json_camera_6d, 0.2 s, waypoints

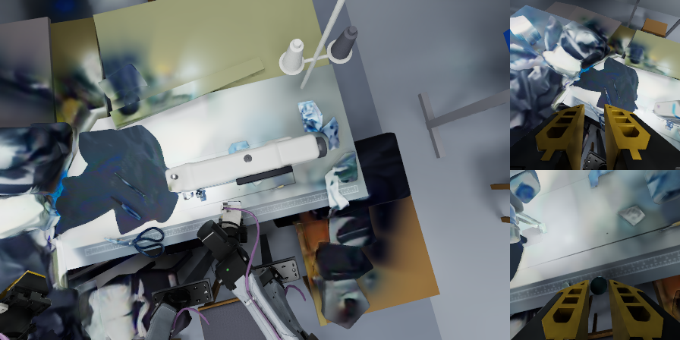R -78 159 851, -5 -38 92, 100 3 7, 20. L -484 230 536, -45 -50 74, 78 -63 4, 22. Camera 952, 0 -8 -100
{"right": {"position": [-0.078, 0.159, 0.851], "rotation": [0.049, -0.925, -0.377, 0.998, 0.026, 0.065], "gripper": 0.020}, "left": {"position": [-0.484, 0.230, 0.536], "rotation": [-0.446, -0.597, -0.666, 0.776, -0.629, 0.044], "gripper": 0.022}}

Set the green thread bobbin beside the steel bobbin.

{"right": {"position": [-0.108, 0.153, 0.847], "rotation": [0.118, -0.879, -0.462, 0.992, 0.080, 0.102], "gripper": 0.000}, "left": {"position": [-0.483, 0.230, 0.536], "rotation": [-0.445, -0.597, -0.668, 0.777, -0.627, 0.043], "gripper": 0.022}}
